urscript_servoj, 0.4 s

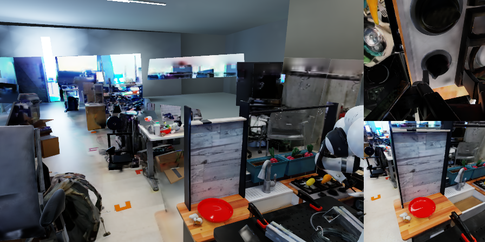R joints -37 92 -23 -48 24 159 41, 516 -635 19, 16 -39 -91, 98 -4 19, 50. Camera -240 619 691, 92 -30 -24, -31 -95 0
servoj([-0.6451, 1.6006, -0.3937, -0.8299, 0.4263, 2.7753, 0.7113])
rq_move(108)

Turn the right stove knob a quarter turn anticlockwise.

servoj([-0.6431, 1.6114, -0.4046, -0.8187, 0.4252, 2.7721, 0.7175])
